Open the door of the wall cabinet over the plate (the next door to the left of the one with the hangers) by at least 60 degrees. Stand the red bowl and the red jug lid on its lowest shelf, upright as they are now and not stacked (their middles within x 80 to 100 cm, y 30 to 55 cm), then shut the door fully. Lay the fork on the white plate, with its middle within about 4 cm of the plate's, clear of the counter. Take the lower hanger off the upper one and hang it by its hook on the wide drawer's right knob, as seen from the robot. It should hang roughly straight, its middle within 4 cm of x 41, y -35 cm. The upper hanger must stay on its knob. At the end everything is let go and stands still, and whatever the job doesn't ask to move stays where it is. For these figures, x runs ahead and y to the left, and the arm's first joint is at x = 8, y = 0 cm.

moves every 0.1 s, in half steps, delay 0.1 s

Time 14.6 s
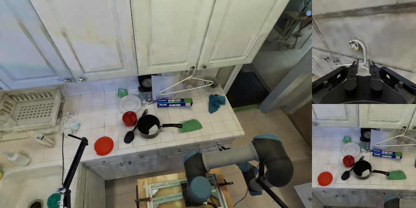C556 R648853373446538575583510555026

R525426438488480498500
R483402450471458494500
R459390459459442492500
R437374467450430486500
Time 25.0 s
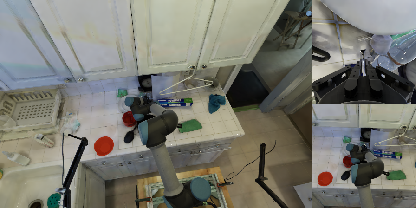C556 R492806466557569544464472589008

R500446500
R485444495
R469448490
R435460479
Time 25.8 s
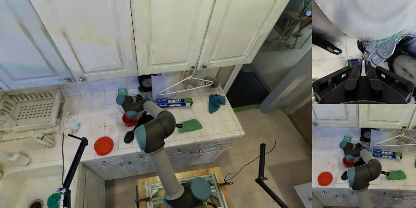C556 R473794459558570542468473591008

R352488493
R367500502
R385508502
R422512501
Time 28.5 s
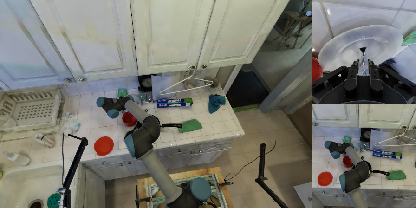C556 R441803460559569542468472591024

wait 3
R495492495
R489480492
R467448490506494501500
R451420490513486505500
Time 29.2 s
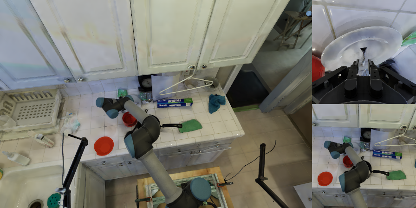C556 R440801458559569542468473591024

R428392492528472512500
R419386496538464516500
R418380494545460521505
R425382489546464523505
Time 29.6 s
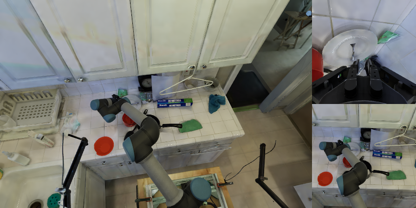C556 R426783458543562566455452575024

R437384477546464527506
R440384472545466529500
R446382463545462529500
R449384459547462532500
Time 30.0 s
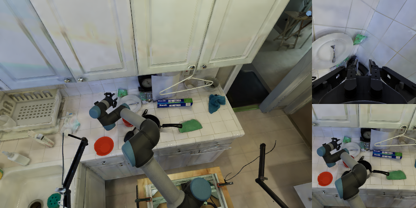C556 R415764453516545588452426547030

R455380448551456528500
R458376443553456529500
R465370430559452522500
R470368425564450519500
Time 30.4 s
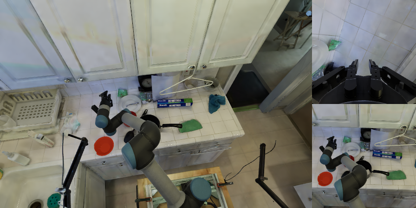C556 R407743444484514598460409507030

R478370414570450508500
R485370411573454502500
R494374407575460494500
R500374406577464493500
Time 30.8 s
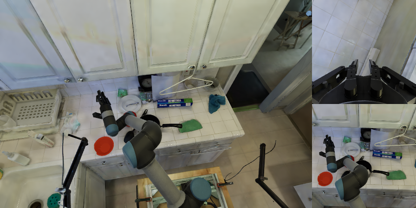C556 R403721428456472585468416455030

R506376409578472489500
R509376412580476487500
R493392452557486489500
R474408487534492494500
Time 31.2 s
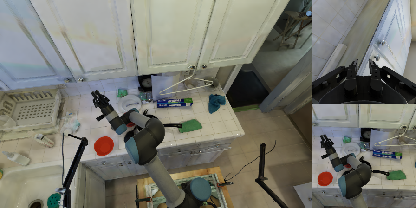C556 R404701413440442556473449418030

R468436516511500498500
R475458515
R488482510
R493490503
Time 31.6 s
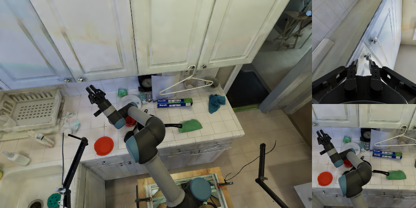C556 R399693416440440553473453416030

hold
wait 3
R491488502
R483478505
R472466509
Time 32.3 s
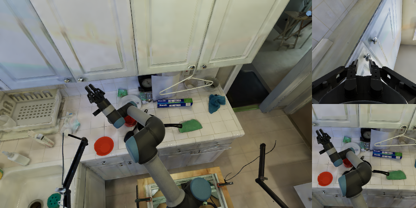C556 R397691416440440553473453416030

R466464510
R470470506
R477480502
R484488499
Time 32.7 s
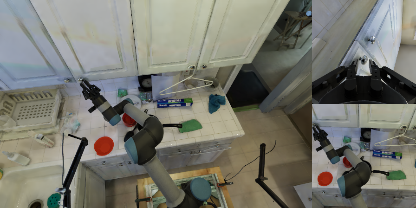C556 R392685417440440553473453416030

R486488499
R492494500
R496500501
R498504500
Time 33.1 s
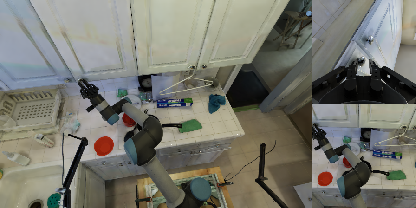C556 R391683417440440553473453416030

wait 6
R500500490500496502500
R502496478499492504500
R508494459499486506500
R515490444498482508500
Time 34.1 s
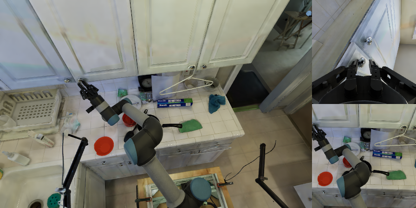C556 R391683414439440551477452415030

R525490425498474512500
R531488414497470514500
R544488399495464517500
R554486392495462517500
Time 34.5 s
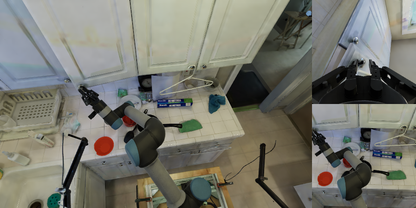C556 R397683397435435540499448414030

R569488389492458519500
R577490391492456519500
R586492397490456518500
R591492402489456516500
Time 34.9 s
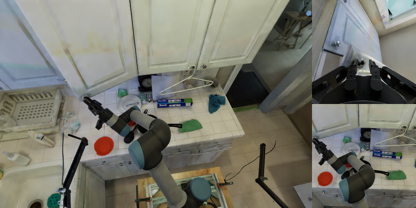C556 R408683380434431528524445420030

R599492413487458514500
R604492417487458514500
R610494426487458514500
R613494433485456513500
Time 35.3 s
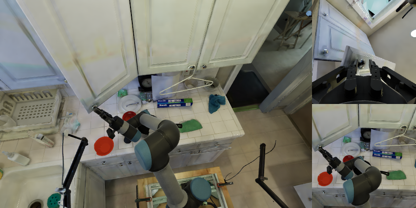C556 R426683365434427516548442434030

R619494444484456511500
R620494448484458511500
R618494460484460509500
R614496467484462507500
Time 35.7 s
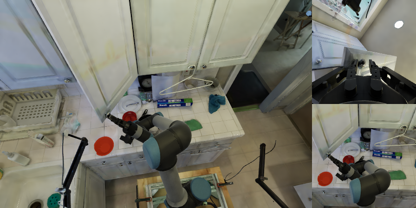C556 R447683356436423507567440456030

R610496479485464505500
R603498482487468504500
R596496490487470504500
R591496493487472502500
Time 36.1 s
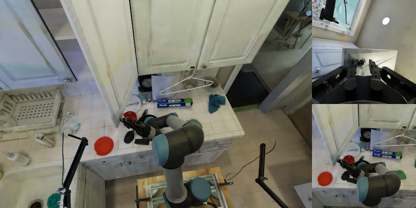C556 R465683353437422500576439477030

R582496500487474502500
R577498501490476500500
R566498505490478500500
R562498504492480500500
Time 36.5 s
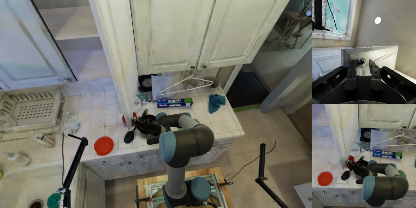C556 R480683353438422496579438496030

R554498506492482500500
R550500506494484501500
R540500506494486499500
R534498505496490499500
